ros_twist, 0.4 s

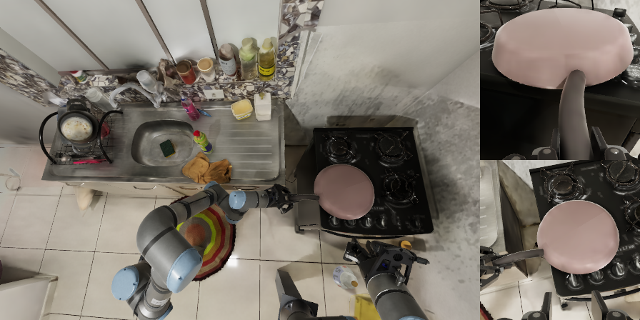R 371 -424 395, 50 0 -87, -2 -100 -1, 38. L 507 -252 53, 27 -82 -50, -92 -37 13, 30. Camera 349 -131 1118, 26 16 -95, 24 -97 -10

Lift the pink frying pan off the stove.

right_twist: {linear: {x: 0.000, y: 0.000, z: 0.000}, angular: {x: 0.00, y: 0.00, z: 0.00}}
right_gripper: {position: 0.038}
left_twist: {linear: {x: 0.010, y: -0.021, z: 0.138}, angular: {x: 0.20, y: 0.10, z: 0.02}}
left_gripper: {position: 0.000}
